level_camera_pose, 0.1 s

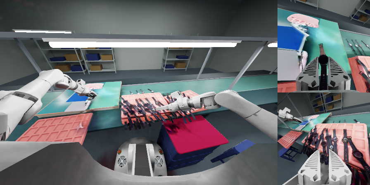R 175 475 480, -61 65 46, 75 28 59, 38. L -480 489 679, 9 80 60, 96 -23 16, 41. Base. Camera 669, 0 55 84, 100 -1 0
R544619370439565546575528559038 L380622420509580560596477516041 B500500500

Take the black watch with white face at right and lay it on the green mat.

R552623368447568550577513563040 L377628422500581559598488515030
